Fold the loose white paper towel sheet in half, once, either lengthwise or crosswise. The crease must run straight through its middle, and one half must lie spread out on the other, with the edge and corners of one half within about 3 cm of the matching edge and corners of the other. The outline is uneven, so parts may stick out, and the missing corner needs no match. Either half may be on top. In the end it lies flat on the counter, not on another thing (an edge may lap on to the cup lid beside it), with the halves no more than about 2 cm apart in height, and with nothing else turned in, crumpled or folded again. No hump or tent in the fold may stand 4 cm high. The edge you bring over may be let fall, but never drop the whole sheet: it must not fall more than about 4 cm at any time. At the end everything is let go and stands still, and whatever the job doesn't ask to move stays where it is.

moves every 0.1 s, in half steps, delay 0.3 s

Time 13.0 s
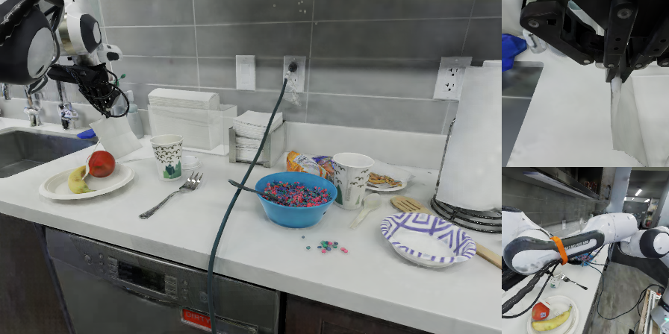C523 R382559493496595530404488525009e407496355

R500504504
R500502506
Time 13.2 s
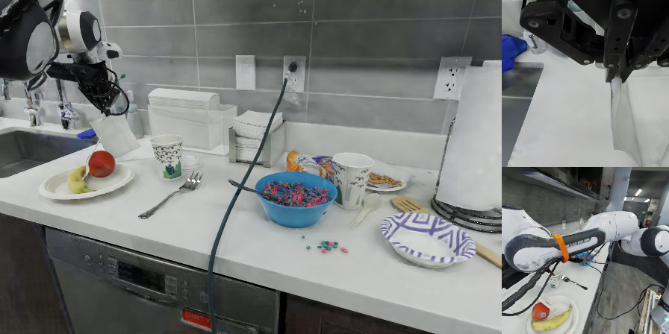C523 R383558492496595530404488525009e407495354

R500500506
R500500506
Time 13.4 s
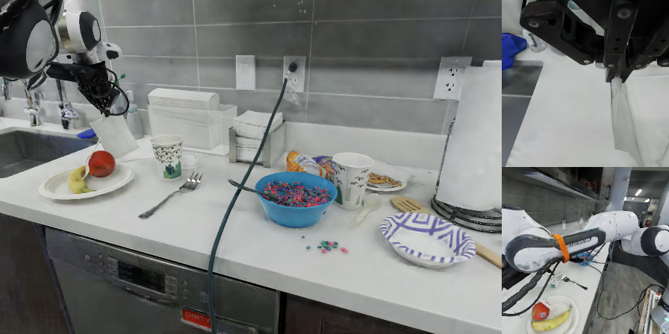C523 R383559491496596529404488525009e408495354

R500500506
R500500506
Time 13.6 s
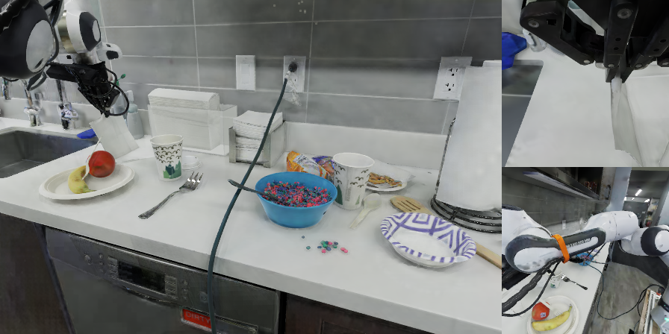C523 R383559491496596529404488525009e408495354

R500500506
R500500506
R500500506
R500500506
R500500506
R500500506
R500502506
R500502506
R498504504
R498502504
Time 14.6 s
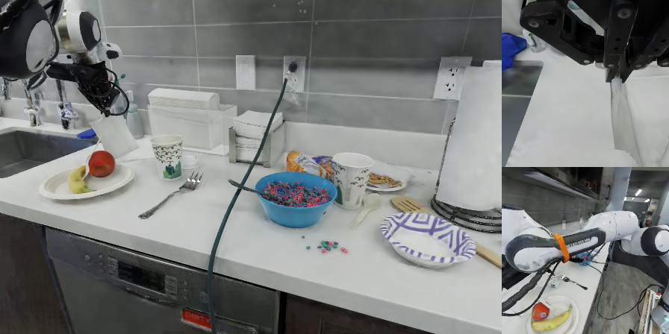C523 R383558492496596529404488525009e408495354

hold
hold
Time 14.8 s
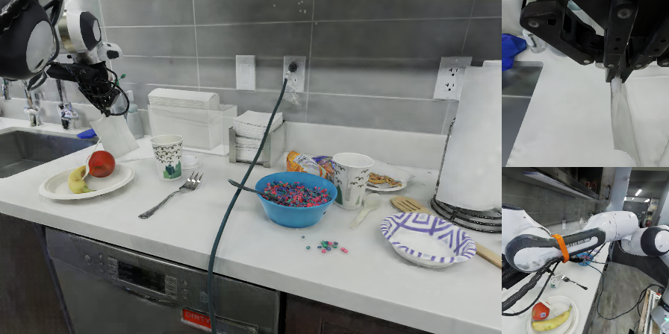C523 R383558492496595529404488525009e408495354

hold
hold
